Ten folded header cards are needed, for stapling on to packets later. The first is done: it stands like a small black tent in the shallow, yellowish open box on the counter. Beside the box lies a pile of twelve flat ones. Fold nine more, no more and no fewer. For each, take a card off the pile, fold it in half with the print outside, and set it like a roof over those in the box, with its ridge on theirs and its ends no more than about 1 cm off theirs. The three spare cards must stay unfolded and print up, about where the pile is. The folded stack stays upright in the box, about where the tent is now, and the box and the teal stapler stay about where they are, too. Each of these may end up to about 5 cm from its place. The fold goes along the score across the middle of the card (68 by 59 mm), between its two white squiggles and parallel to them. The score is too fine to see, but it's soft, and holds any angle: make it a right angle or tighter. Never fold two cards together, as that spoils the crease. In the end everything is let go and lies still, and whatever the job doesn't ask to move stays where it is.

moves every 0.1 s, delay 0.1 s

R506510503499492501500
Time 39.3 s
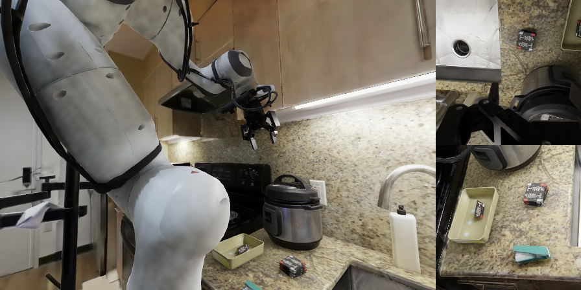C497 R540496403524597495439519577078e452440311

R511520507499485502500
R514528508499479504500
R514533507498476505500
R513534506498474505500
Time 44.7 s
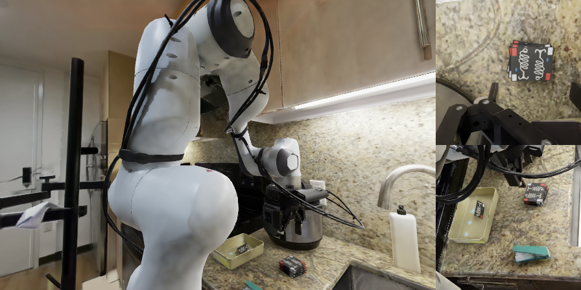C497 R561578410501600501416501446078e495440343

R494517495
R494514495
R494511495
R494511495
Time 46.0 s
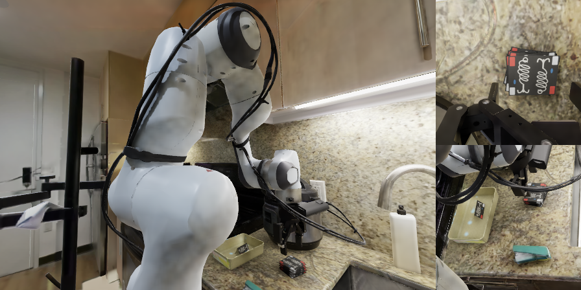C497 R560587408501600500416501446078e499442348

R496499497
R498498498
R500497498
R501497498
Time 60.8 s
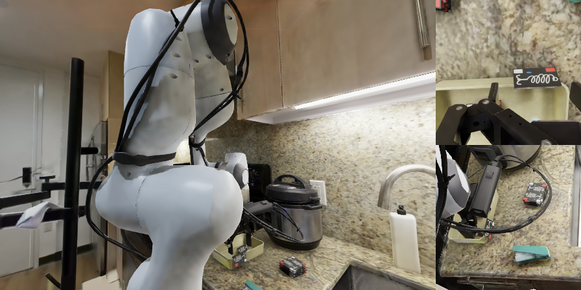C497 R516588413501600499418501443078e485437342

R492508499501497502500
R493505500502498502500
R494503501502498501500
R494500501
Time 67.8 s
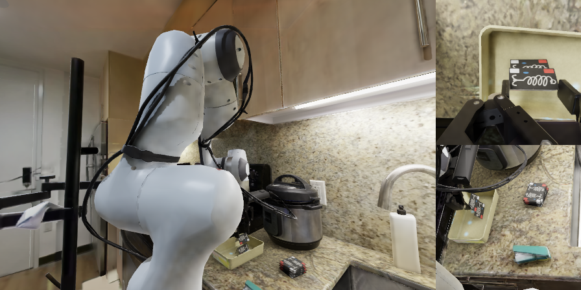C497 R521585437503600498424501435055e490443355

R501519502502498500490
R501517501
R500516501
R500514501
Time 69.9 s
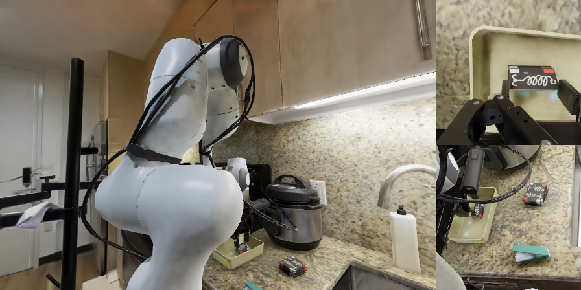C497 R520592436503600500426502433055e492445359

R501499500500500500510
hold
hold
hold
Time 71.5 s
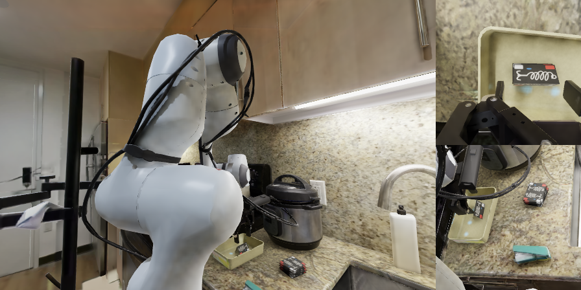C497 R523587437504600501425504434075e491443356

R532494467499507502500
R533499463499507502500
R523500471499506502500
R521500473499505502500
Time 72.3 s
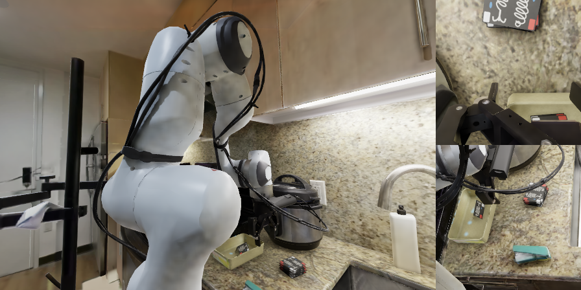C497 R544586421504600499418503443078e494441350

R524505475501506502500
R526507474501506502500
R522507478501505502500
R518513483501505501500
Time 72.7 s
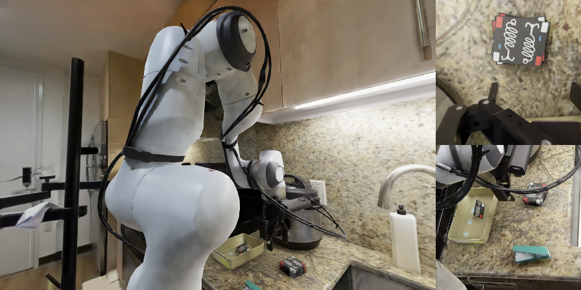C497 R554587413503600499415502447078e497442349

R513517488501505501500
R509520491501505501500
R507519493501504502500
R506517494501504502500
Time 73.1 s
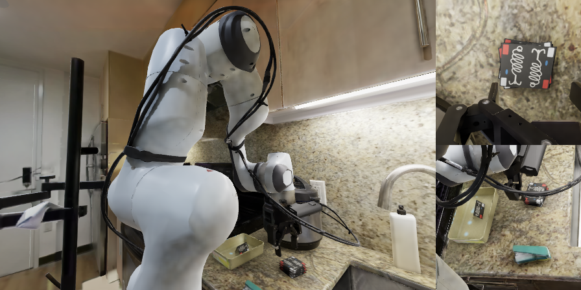C497 R557590410503600499413502450078e499442349

R505513497501503501500
R505512498501504501500
R504511499501504501500
R504512498501505501500
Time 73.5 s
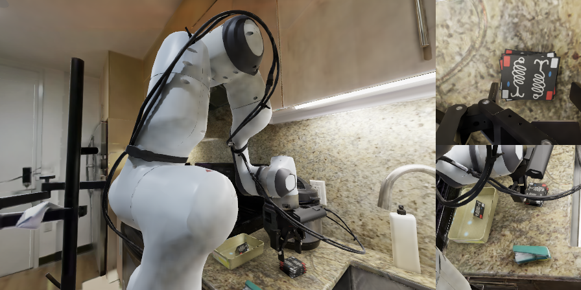C497 R558592408503600499412502452078e501444351

R504513498501506501500
R504512499501505501500
R502510500501505501500
R501507501501504501500
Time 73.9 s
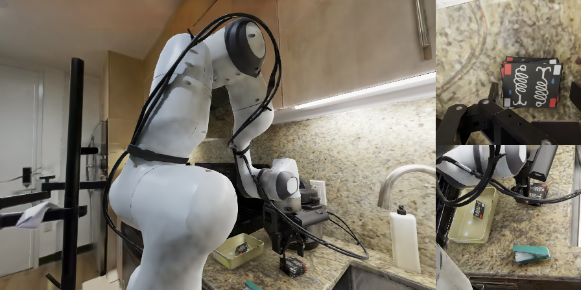C497 R560594407503600499411502454078e502444352

R501506502501503501500
R500505502501503501500
R500505502
R500504502
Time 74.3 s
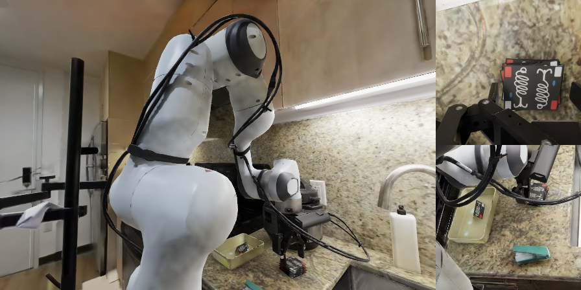C497 R560595407502600500410502456078e503445352

R500503502
R500502503
R500501503
R500500502
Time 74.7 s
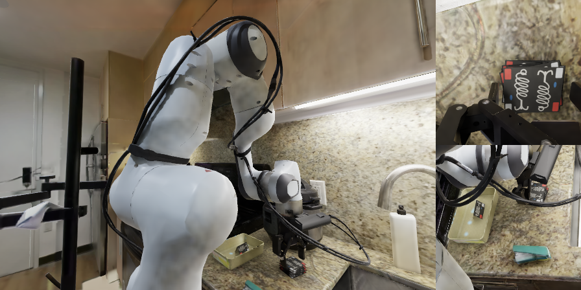C497 R560596407502600500410502457078e503445353

hold
hold
hold
hold
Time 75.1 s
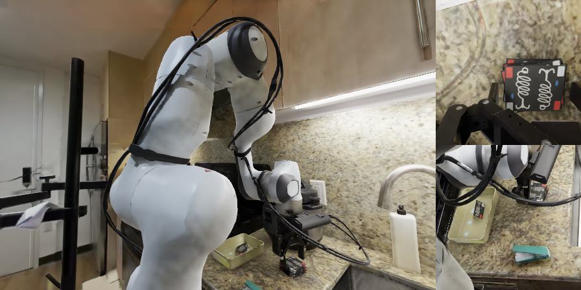C497 R560596407502600500410502457078e503445353

R499499500499500500482
R499499500499500500482
R499499500499500500484
R499500500499500500493
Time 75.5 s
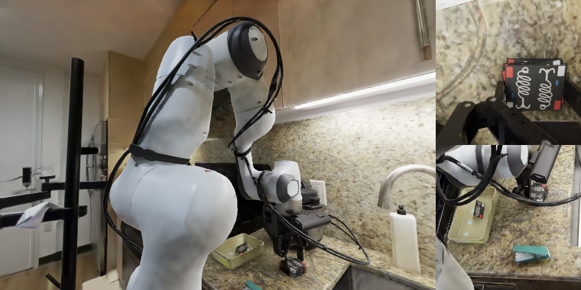C497 R560596408502600500410502457063e503445353

R499500499
R499499499
R498489499
R498479500
R490473500500508500490
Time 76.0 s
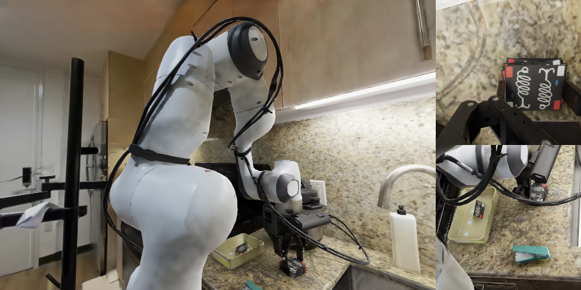C497 R560595408501600500410501457063e502445352

R483469501500516500490
R473474500500521500490
R465481498500524500490
R461488496500525500490
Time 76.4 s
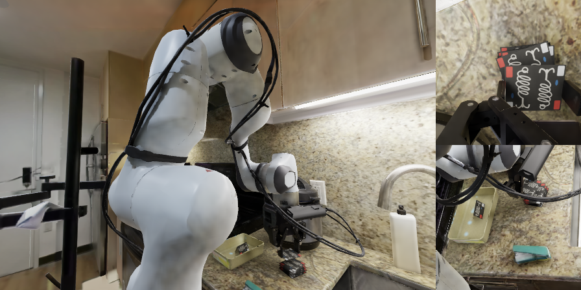C497 R556588410501600500403501474063e499442349

R459493494499526500490
R460494494499527499490
R461494495500527499490
R462494496500527499490
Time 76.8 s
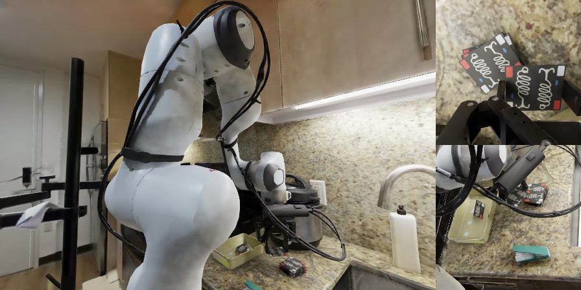C497 R545588411500600499400500502063e494440347

R463494496501526499490
R463494496501526498490
R463495496501526498490
R463495497501527498490
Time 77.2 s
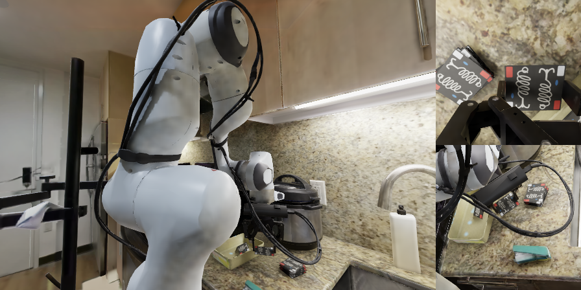C497 R534587412499600498404500529063e490439344

R464495497501527498490
R465496498502527498490
R467498497502525498490
R475498496502518498490
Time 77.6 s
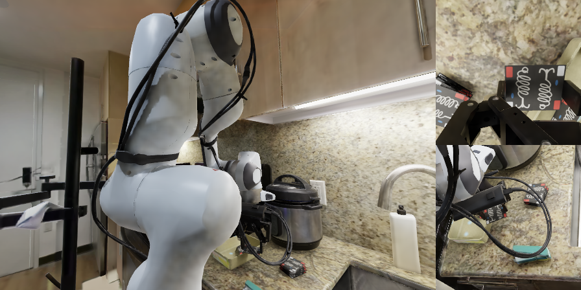C497 R524587413499600498416500554063e487438343

R479501495501516498490
R482502495501515499490
R483503496501514499490
R485503496502512499490
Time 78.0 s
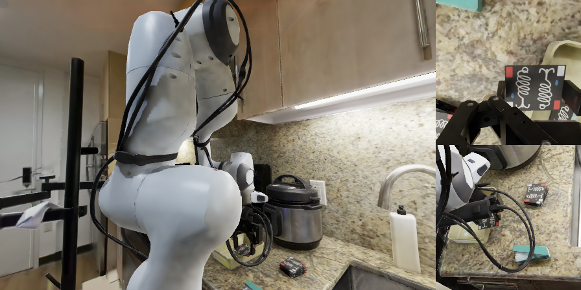C497 R518588413499600498425501566063e486438342

R488502496502509499490
R489503496502510499490
R489504495501511499490
R489505496501513499490
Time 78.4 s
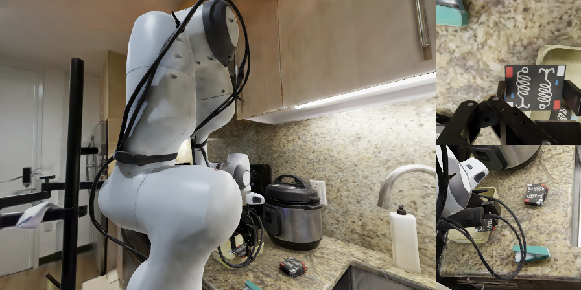C497 R515588413499600499432500574063e485438342

R488506496501513499490
R491505496501509499490
R494504496501505499490
R496503496501503499490
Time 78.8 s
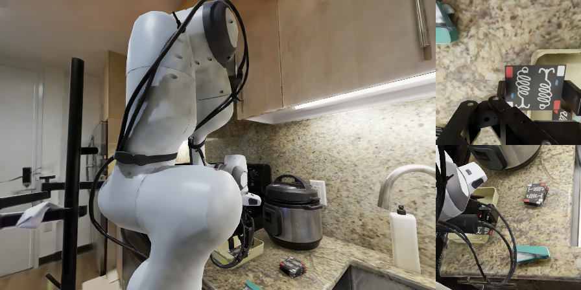C497 R513589413499600499440501580063e485438343

R498503496
R498503496
R498502496
R498501497
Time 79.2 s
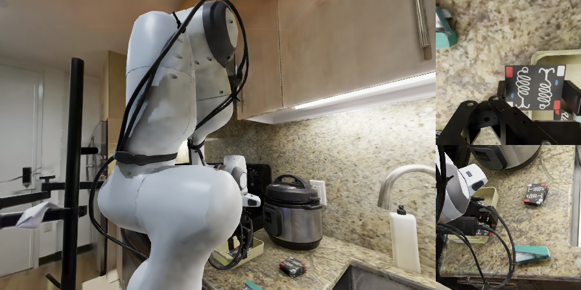C497 R513590413500600500442500581063e485438343

hold
hold
hold
hold
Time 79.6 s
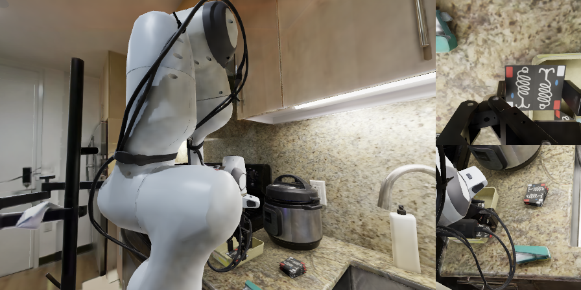C497 R512590412500600500441500581063e485438343

hold
hold
hold
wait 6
R500500499500500500514
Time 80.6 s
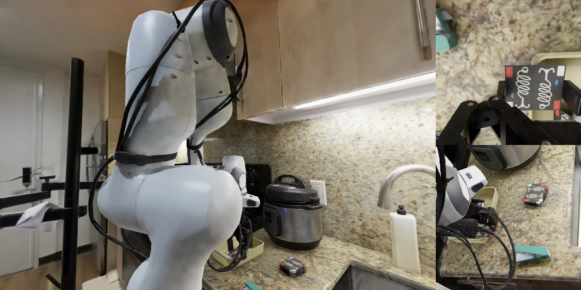C497 R512590413500600500442500581063e485438342

R500500500500500500510
R500500500500499500510
hold
R502496502
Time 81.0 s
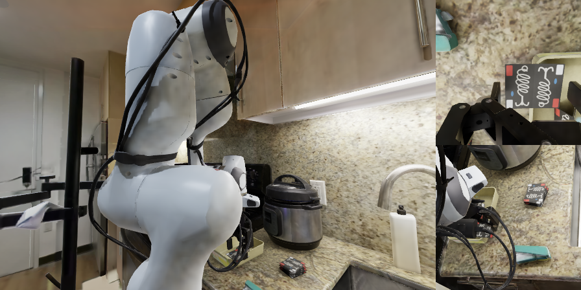C497 R512590412500600500441500581073e484438342

R504491504
R504491503
R503492502
R502496502499500501470
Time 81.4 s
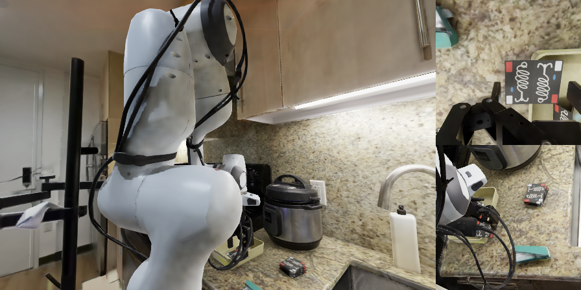C497 R513588413501600501442500581073e484437341

R501499501499499501470
R501503501499499501472
R501505501499499501481
R502510504499499501489
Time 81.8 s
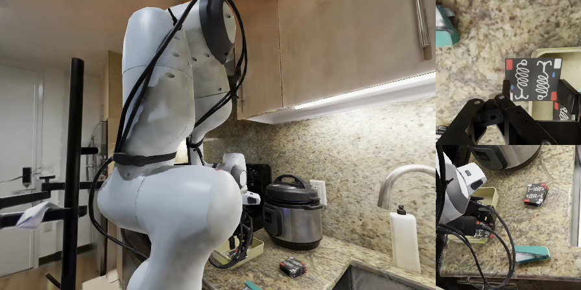C497 R513588413501600501442500581044e484437341

R504516506
R505522506
R506526507
R504527506
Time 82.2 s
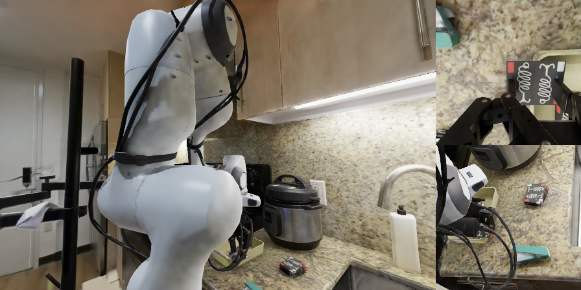C497 R513591412501600500441500581043e485438343

R502526504
R501520504500500501491
R500515503500501501491
R501510504500501500493
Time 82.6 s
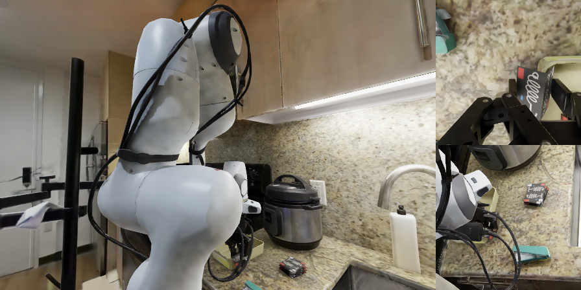C497 R513596412500600500441500581034e488439347

R502507505
R502506506
R502505506
R502505505501500500525
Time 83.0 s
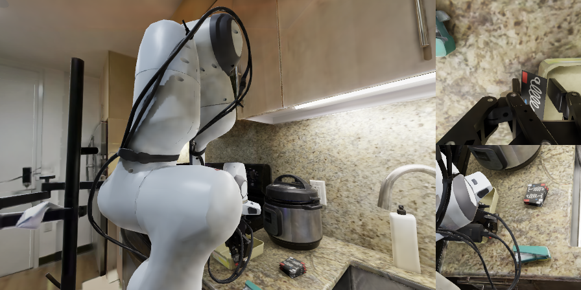C497 R513596412501600500441501581035e488440348

R502505505501500500525
R502505505500500501524
R502504504500500501515
R501496503500500501507
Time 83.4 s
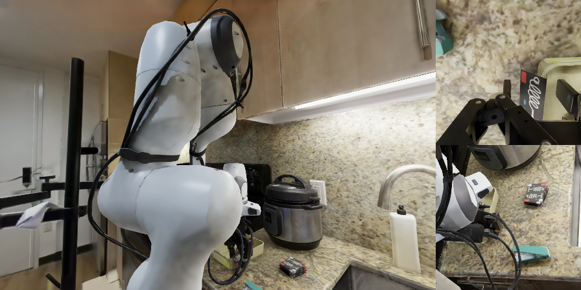C497 R513597412500600500441500581060e488440349

R501488502
R500471500500500500519
R499456498500500501519
R498459496500478501517
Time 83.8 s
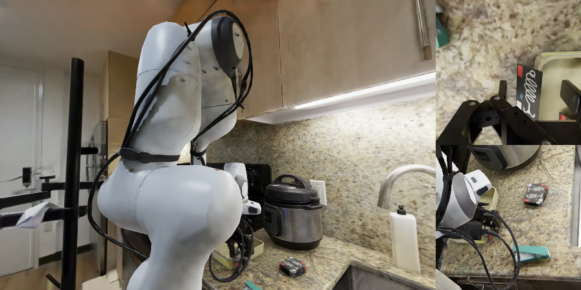C497 R514594414501600500441500581069e488439347

R497468495500455501508
R495480493499438501500
R493490492499430501500
R492494492498426502500
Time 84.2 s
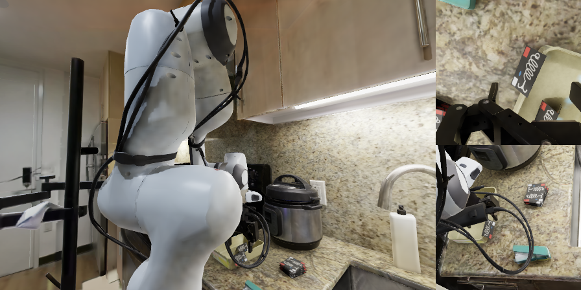C497 R515587415502600501405502533077e484437341

R492495492498424502500
R492495493499423502500
R493494494499423502500
R493498494499445502500
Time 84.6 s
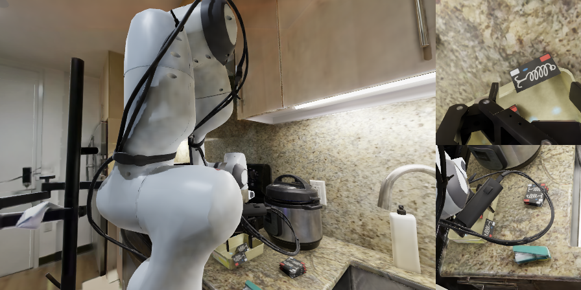C497 R515587414502600500406502466077e484437341

R494500494499467502500
R494503495499484502500
R494506495500492502500
R495508496500496502500
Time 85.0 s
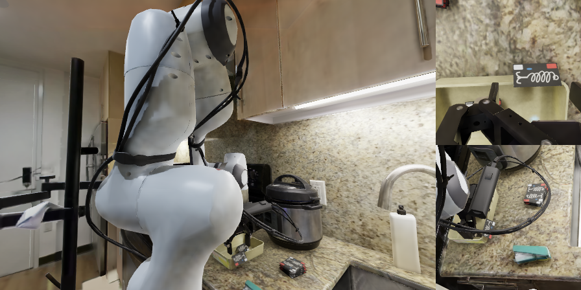C497 R515588414501600500418501443077e485438342

R496507497500497502500
R496505498
R496502499
R496499501
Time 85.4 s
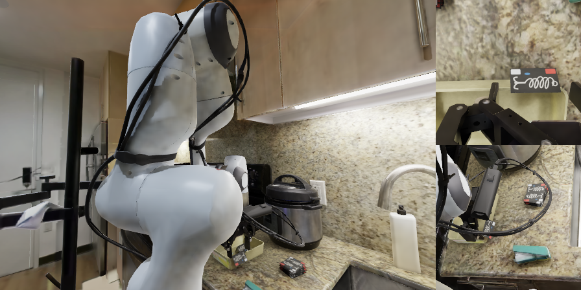C497 R515590413501600499418500442077e486438343

R497498501
R497498501
R497498501
R498498500
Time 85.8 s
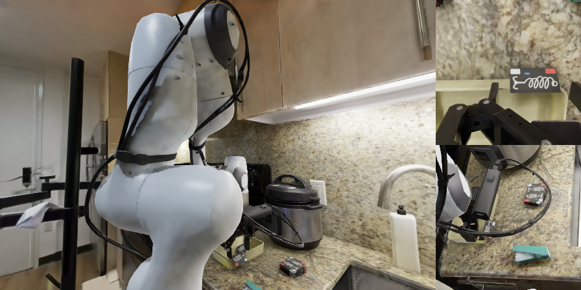C497 R514590413500600499419499441077e486438344

R498498500
R499498499
R499498499
R500498499
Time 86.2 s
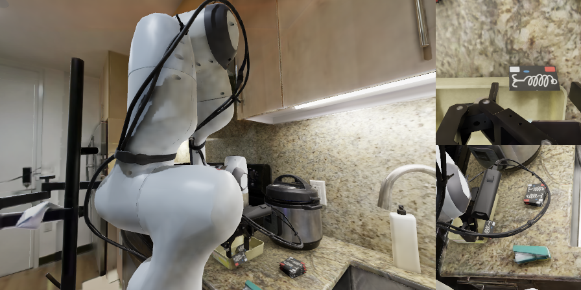C497 R514590413499600500419499441077e486438344

R500498499
R500498498
R499499498
R499500498
R499500498
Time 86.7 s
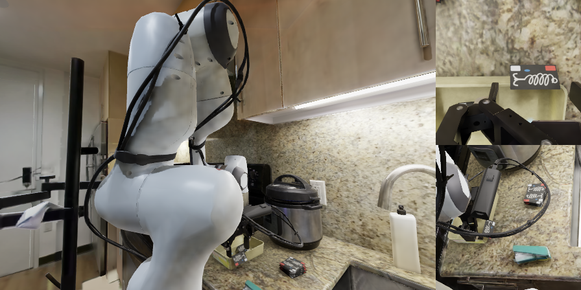C497 R514590414500600500419500441077e485438343

hold
hold
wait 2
R500500500500500500474
R500500500500500500474
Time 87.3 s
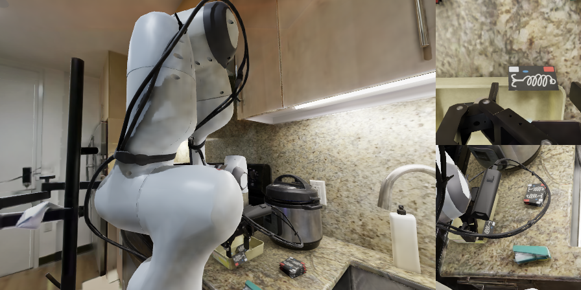C497 R514590413500600500419500441071e485438343

R500500500500500500476
R500500500500500500485
R500500500500500500494
hold
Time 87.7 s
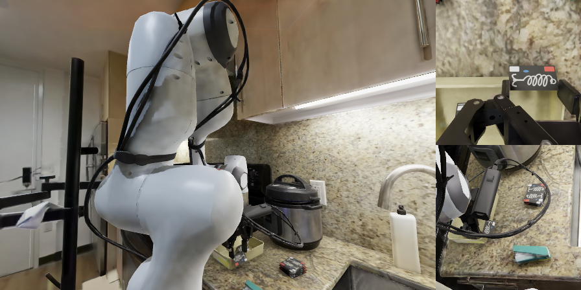C497 R514590413500600500419500441055e485438342

R502491501
R504482502
R506473504
R508467505
R508472511502499501500
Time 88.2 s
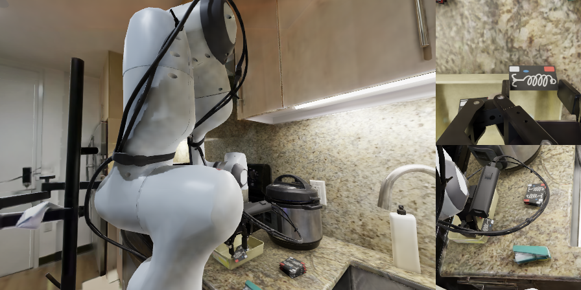C497 R514585414500600500419500441055e484437339

R509480517503498503500
R510491528504497504500
R510498535504496505500
R509502532502496504500
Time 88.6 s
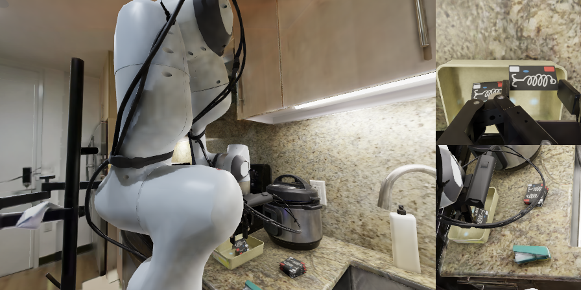C497 R516579420497600507421502439055e483436337

R509507532501496504500
R508509531501497504500
R508509530501497504500
R508508528501498503500
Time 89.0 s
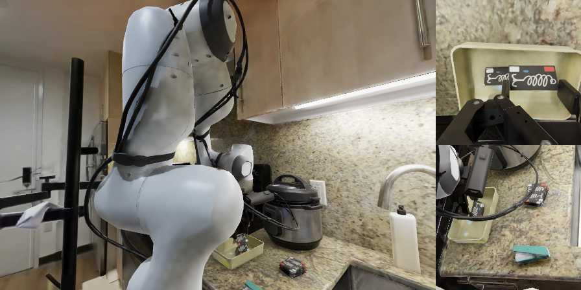C497 R517579427494599509422501437055e484437341

R507507522
R506507519500498502500
R505506517501498502500
R505506517501498503500
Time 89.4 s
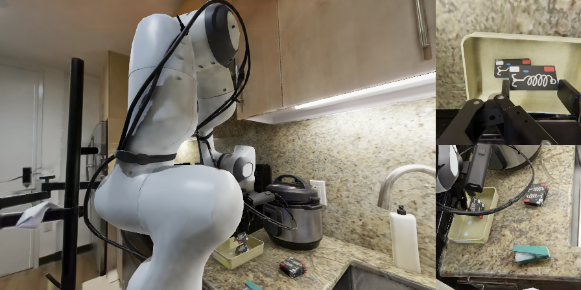C497 R519580431493599511423501436055e486438345

R506506517501498502500
R506506517501498502500
R506507517501498502500
R506506514
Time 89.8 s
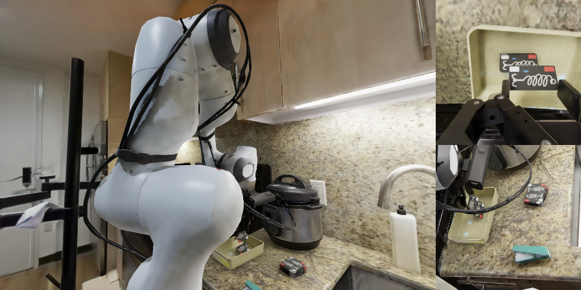C497 R519580434491599513424501435055e487439346

R505506511
R505506509
R504505507
R504505507
